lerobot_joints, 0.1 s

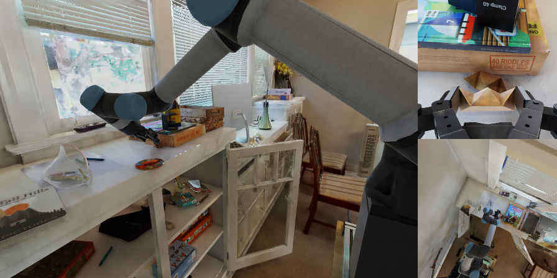R joints -176 -34 67 -124 -138 89, 786 10 41, 7 -74 -67, -100 -9 -1, 60. Camera 134 534 270, 54 -79 -28, -83 -56 -4
{"j1.pos": -175.7, "j2.pos": -34.3, "j3.pos": 67.2, "j4.pos": -124.4, "j5.pos": -137.6, "j6.pos": 88.7, "grip.pos": 70}

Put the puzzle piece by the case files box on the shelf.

{"j1.pos": -174.6, "j2.pos": -38.2, "j3.pos": 77.1, "j4.pos": -141.4, "j5.pos": -141.8, "j6.pos": 76.9, "grip.pos": 23}
